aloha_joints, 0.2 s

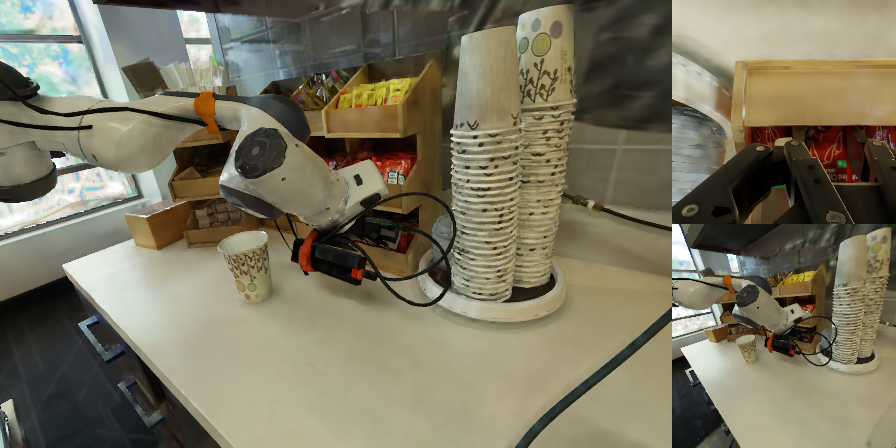R joints -125 -72 99 -122 130 120 -86, 678 -176 47, 73 3 -68, -2 100 1, 33. Camera 202 -516 338, 66 64 -38, 66 -74 -12
[-2.178, -1.262, 1.731, -2.135, 2.276, 2.086, -1.500, 0.37]

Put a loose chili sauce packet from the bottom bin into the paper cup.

[-2.151, -1.250, 1.741, -2.219, 2.537, 2.044, -1.689, 0.00]
